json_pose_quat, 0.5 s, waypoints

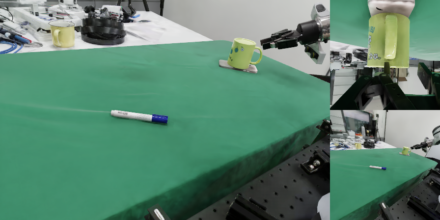R 518 -432 115, 63 62 -46, -72 70 -4, 42. Camera 38 359 315, 67 -52 -53, -55 -83 12
{"arm": {"position": [0.518, -0.432, 0.115], "rotation": [0.486, -0.340, 0.783, 0.188], "gripper": 0.042}}

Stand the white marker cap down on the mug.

{"arm": {"position": [0.478, -0.211, 0.147], "rotation": [0.172, -0.408, 0.894, 0.062]}}
